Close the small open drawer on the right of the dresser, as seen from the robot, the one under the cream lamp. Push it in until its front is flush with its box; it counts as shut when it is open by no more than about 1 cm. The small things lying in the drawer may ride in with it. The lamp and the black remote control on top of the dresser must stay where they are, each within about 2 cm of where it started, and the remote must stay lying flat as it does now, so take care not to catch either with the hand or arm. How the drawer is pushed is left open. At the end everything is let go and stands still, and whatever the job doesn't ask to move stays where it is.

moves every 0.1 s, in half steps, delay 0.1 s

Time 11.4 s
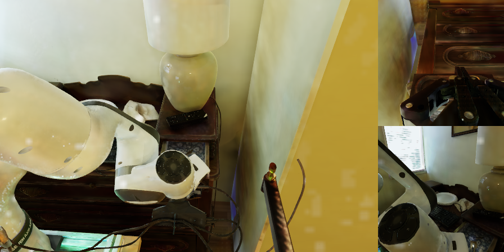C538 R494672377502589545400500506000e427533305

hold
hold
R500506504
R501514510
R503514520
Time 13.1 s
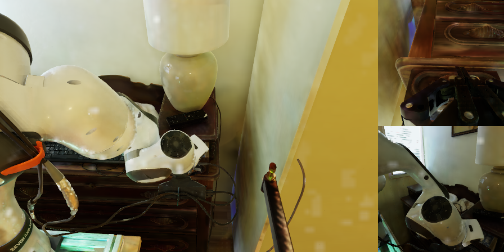C538 R496674404503587549400502504000e439538316

R507498582507504504500
R506498575507504504500
R505498569507506504500
R506498563507506504500
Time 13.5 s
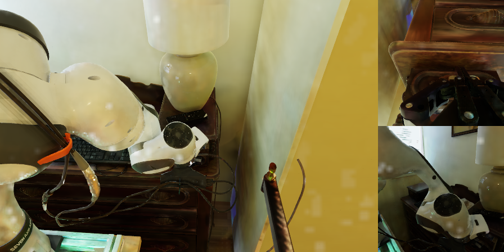C538 R496674415503586551400501504000e443541320

R504500546505506503500
R505498540504506505500
R506498535503506504500
R506496535503506504500
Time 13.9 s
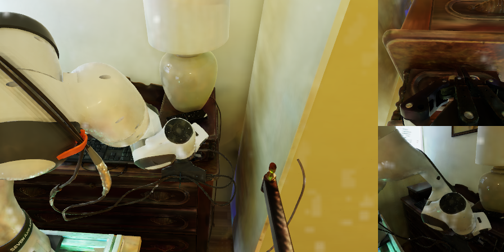C538 R496674419503585552400501504000e445542323

R506494535503506504500
R505494532503506504500
R505492532503506504500
R505492532503506504500
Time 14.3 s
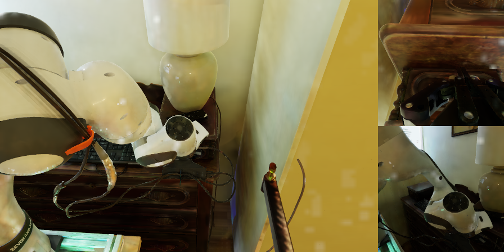C538 R497674422503585552400501504000e446542325

R505492528503506502500
R503492523503506502500
R504494518503506502500
R503494515503506504500
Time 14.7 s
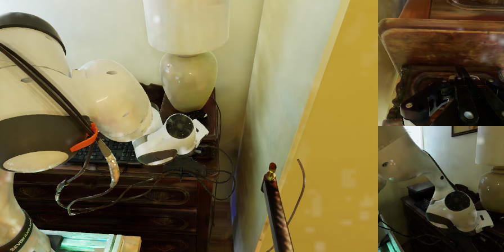C538 R497674423503585552400501504000e446543326

R503492515503506504500
R504492514501506503500
R504492514
R503492511
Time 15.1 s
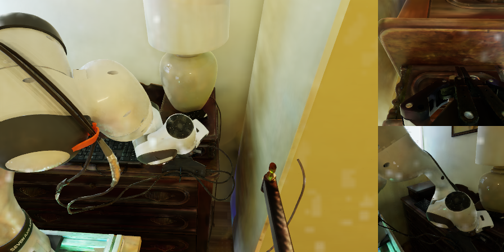C538 R497674424503585553400500506000e447543326

R503494506
R503496502
R503496502
R503496502
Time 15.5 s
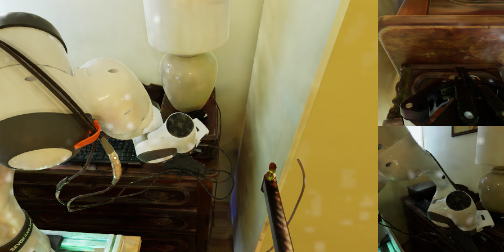C538 R497674425503585553400499506000e447543327

R503496502
R503496502
R502496501
R502496501
R502496501
R502496501
R502496501
R499486472501500498525
R499478444500500500525
R496472422500500500523
R488446399499498502540
